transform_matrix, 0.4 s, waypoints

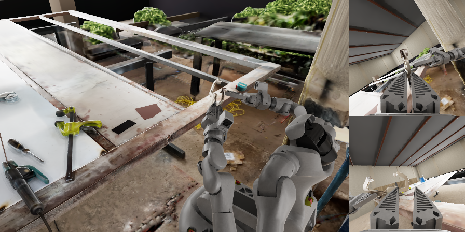R 405 -104 101, 68 68 26, 73 -62 -29, 53. L 343 60 119, 55 -83 9, -70 -52 -50, 11. Camera -136 821 641, 58 -60 -55, -72 -70 0
right matrix: 0.036 0.731 0.681 0.405 -0.385 -0.619 0.685 -0.104 0.922 -0.287 0.259 0.101; gripper: 0.053
left matrix: -0.457 -0.698 0.552 0.343 -0.213 -0.516 -0.829 0.060 0.863 -0.497 0.087 0.119; gripper: 0.011

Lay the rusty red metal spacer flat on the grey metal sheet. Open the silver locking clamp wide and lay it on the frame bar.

right matrix: 0.021 0.732 0.681 0.445 -0.380 -0.624 0.682 -0.066 0.925 -0.273 0.265 0.121; gripper: 0.055
left matrix: -0.457 -0.698 0.552 0.343 -0.213 -0.516 -0.829 0.059 0.863 -0.497 0.087 0.119; gripper: 0.000
